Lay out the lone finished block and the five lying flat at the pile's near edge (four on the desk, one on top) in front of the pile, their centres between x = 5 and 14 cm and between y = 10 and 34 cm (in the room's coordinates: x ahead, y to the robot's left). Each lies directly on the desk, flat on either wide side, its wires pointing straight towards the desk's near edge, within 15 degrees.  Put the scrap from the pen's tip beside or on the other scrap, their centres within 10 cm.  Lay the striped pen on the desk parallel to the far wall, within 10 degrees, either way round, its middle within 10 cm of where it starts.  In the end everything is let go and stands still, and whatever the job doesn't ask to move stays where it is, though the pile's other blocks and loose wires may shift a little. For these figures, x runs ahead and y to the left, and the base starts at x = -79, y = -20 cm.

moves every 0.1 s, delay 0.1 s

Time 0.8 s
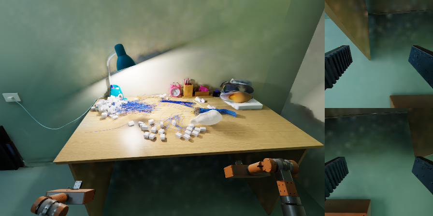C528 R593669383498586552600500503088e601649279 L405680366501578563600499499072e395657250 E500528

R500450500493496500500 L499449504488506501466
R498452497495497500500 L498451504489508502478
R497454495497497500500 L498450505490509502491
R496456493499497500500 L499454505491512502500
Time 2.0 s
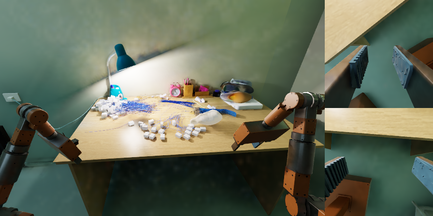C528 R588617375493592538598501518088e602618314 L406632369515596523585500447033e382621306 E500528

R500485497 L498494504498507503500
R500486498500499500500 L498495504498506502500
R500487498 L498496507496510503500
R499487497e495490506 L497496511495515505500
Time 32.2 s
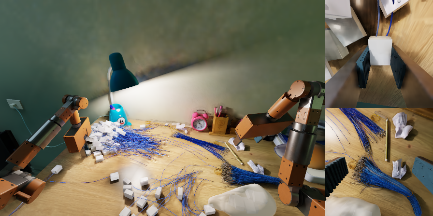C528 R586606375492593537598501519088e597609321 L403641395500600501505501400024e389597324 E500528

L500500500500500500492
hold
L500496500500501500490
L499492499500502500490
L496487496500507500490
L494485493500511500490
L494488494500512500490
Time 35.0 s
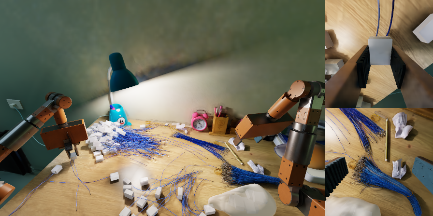C528 R587606375492593537598501519088e597609321 L395634385500600500409500458024e370594319 E500528

L496503496500517500490e495503496
L496503496500517500490e496503496
L497504497500517500490
L497505498500517500490
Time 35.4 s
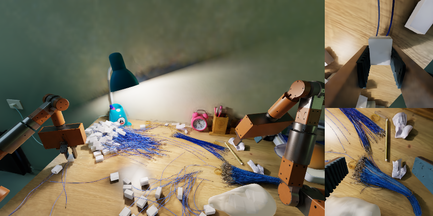C528 R587606375492593537598501519088e597609321 L393636384500600500401500484024e368594318 E500528

L499505499500518500490
L499505500500518500490
L499505500500517500490
L499505500500517500490
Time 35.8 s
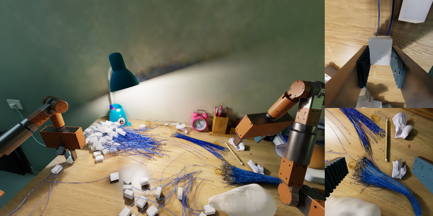C528 R587606375492593537598501519088e597609321 L393638383500600500401500512024e365594317 E500528

L500504500500510500490e490489499
L500505500e490489499
L498504499
L499504499
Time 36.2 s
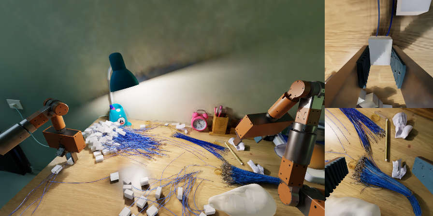C528 R587606375492593537598501519088e597609321 L393640383501600500403500524024e362591316 E500528

L500502500500500500516
L500500500500500500516e497495500
L500500500500500500510e497495500
hold
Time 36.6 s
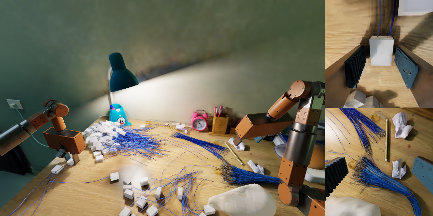C528 R587606375492593537598501519088e597609321 L393641383501600500403501524039e361591316 E500528

hold
hold
L500495500
L500490500
L502484501500498500500
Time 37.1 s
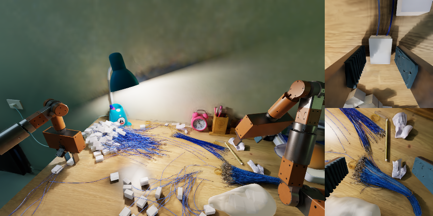C528 R587606375492593537598501519088e597609321 L393640383500600500403500524039e361590316 E500528

L505479501500496500500
L508483501500492500500e502488505
L508489502500489500500e503492504
L503494501501494501500
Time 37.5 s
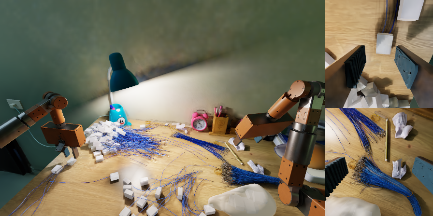C528 R587606375492593537598501519088e597609321 L395633383500600500401500515039e362586318 E500528

L501498500
L500500500
hold
hold
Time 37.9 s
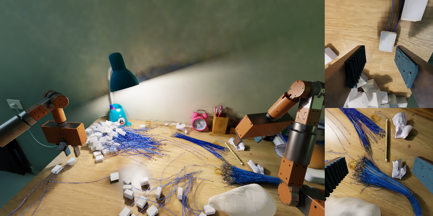C528 R587606375492593537598501519088e597609321 L396632384500600501401500512039e363585319 E500528

L505500500500494500492
L511500501500487500492
L513500502500486499500
L513500501500486499500
L513500501500485500500
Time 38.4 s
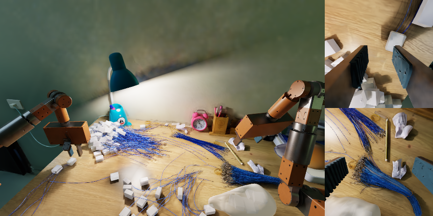C528 R587606375492593537598501519088e597609321 L400632384500600501400500493032e366587320 E500528

L514500501500486500500e518510505
L514500501500486500500e519511505
L515500501500486500500
L515500502500486500500
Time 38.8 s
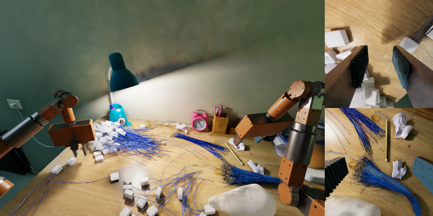C528 R587606375492593537598501519088e597609321 L406632384500600501404500471032e372590322 E500528

L514500502500486500500
L514499501500486500500
L514500501500486499500
L514500501500486499500
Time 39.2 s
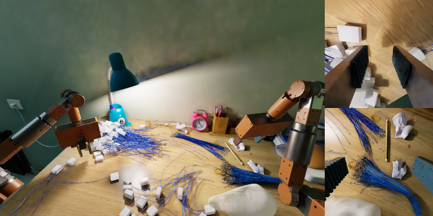C528 R587606375492593537598501519088e597609321 L411631385500600501413500450032e378592323 E500528

L513500501500485500500e518507503
L512500501500485500500e519507503
L512500501500486500500
L511500501500486500500
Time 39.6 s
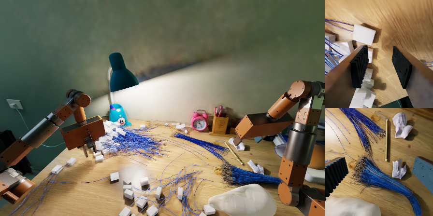C528 R587606375492593537598501519088e597609321 L416631386500600501427500431032e384594324 E500528

L510500501500486500500
L508500500500486500500
L508500500500486499500
L508500501500486499500
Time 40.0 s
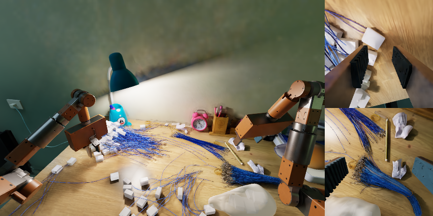C528 R587606375492593537598501519088e597609321 L420631386500600501444501417032e388595325 E500528

L507500501500485500500
L506500500500485500500
L505500500500486500500
L505500501500486500500
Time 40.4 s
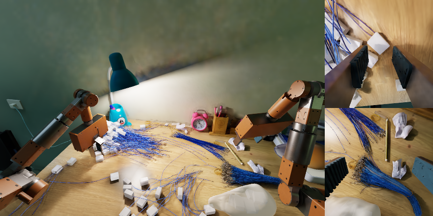C528 R586606375492593537598501519088e597609321 L423631386500600501465501406032e392597326 E500528

L505500501499486500500e514505500
L505500500499486500500e514505500
L505501500500486500500
L504501500500486500500
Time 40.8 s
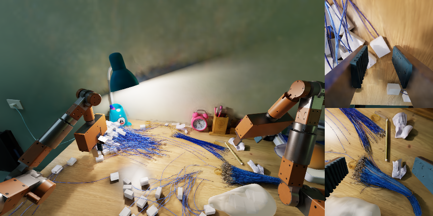C528 R586606375492593537598501519088e597609321 L424631386500600500484500401032e397598326 E500528

L504502500500485500500
L503502500500485500500
L502503500500486500500
L501503500500486500500
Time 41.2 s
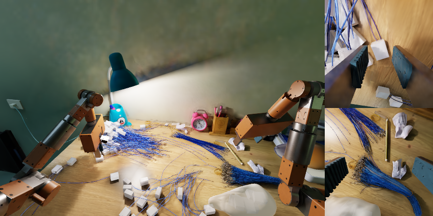C528 R586606375492593537598501519088e597609321 L426632386500600500510500400032e401600325 E500528

L501503500500486500500
L501503500500486500500
L501503500500485500500
L501503500500490500500
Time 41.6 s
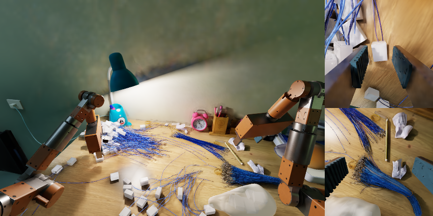C528 R586606375492593537598501519088e597609321 L426634386500600500532500405032e403602325 E500528

L501504500500495500500
hold
hold
hold
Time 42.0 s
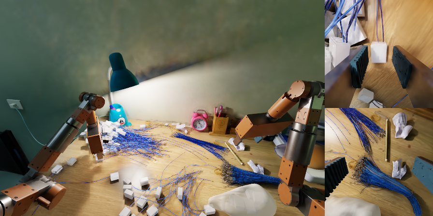C528 R586606375492593537598501519088e597609321 L426635386500600500539500408032e404603324 E500528

hold
L500501500
L500503500
L500504500
L500503500
L500503500
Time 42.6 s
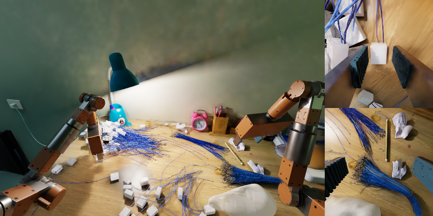C528 R586606375492593537598501519088e597609321 L426636386500600500539500408032e404603324 E500528

L501504500
L500504500
L500504500
L500503500
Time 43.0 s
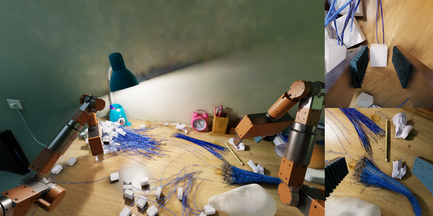C528 R586606375492593537598501519088e597609321 L426637386500600500539500408032e404604324 E500528

L500503500
L500503500
L500504500
L500504500
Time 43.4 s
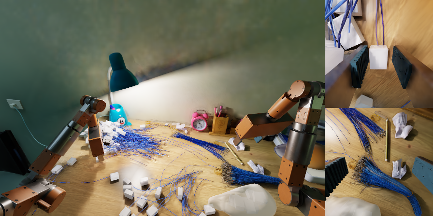C528 R586606375492593537598501519088e597609321 L426639386500600500539500408032e404605323 E500528

L500504500
L500504500
L499504500
L499503500
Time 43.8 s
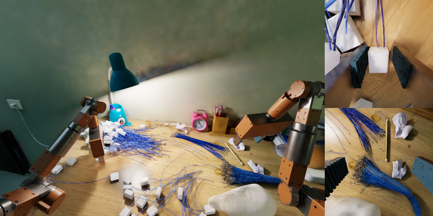C528 R586606375492593537598501519088e597609321 L426640386500600500540500408032e404606323 E500528

hold
hold
hold
hold
L501500500501500499484
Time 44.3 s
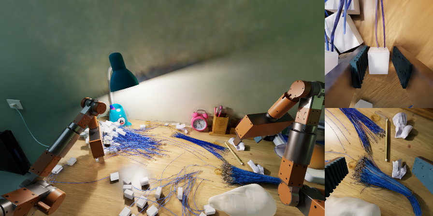C528 R586606375492593537598501519088e597609321 L426641386500600500539500408032e404606323 E500528

L501500500501500499484
L500496499500501500492
L499492499500502500492
L496487497500507500492
